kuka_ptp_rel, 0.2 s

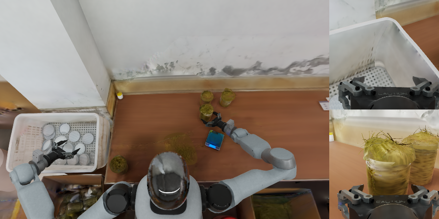R joints -152 -23 82 84 85 24 -20, 600 -269 41, 72 61 -35, 65 -76 0, 101. L joints 116 -39 -108 -94 -35 25 76, 305 569 197, 73 -38 -58, -49 -87 -4, 101. Camera -104 -5 1273, 52 3 -85, 2 -100 -2

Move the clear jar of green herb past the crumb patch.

R: PTP_REL {A1 0.84, A2 2.08, A3 -0.23, A4 1.22, A5 -0.79, A6 -0.32, A7 -0.90}
R: GRIP(101.0)
